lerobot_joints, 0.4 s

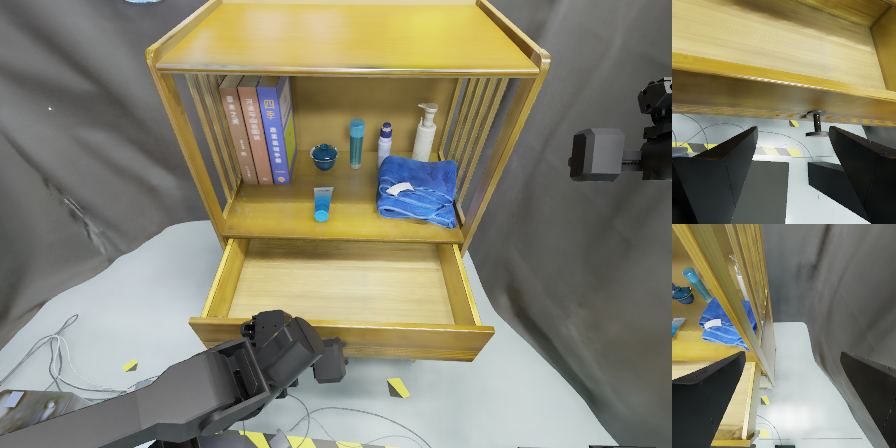R joints 1 80 108 -68 0 1, 348 -299 448, 77 1 -64, 1 -100 0, 86. L joints -57 52 29 -33 -22 -56, 181 144 152, 59 -23 -77, 1 -96 29, 64. Camera -45 71 719, 69 3 -72, 4 -100 0
{"right_j1.pos": 1.1, "right_j2.pos": 80.4, "right_j3.pos": 108.1, "right_j4.pos": -67.9, "right_j5.pos": 0.3, "right_j6.pos": 0.5, "right_grip.pos": 100, "left_j1.pos": -56.7, "left_j2.pos": 52.3, "left_j3.pos": 28.8, "left_j4.pos": -32.7, "left_j5.pos": -21.7, "left_j6.pos": -56.2, "left_grip.pos": 75}

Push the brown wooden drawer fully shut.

{"right_j1.pos": 1.1, "right_j2.pos": 80.4, "right_j3.pos": 108.1, "right_j4.pos": -67.9, "right_j5.pos": 0.3, "right_j6.pos": 0.5, "right_grip.pos": 100, "left_j1.pos": -43.1, "left_j2.pos": 62.5, "left_j3.pos": 28.5, "left_j4.pos": -18.5, "left_j5.pos": -13.4, "left_j6.pos": -44.0, "left_grip.pos": 75}
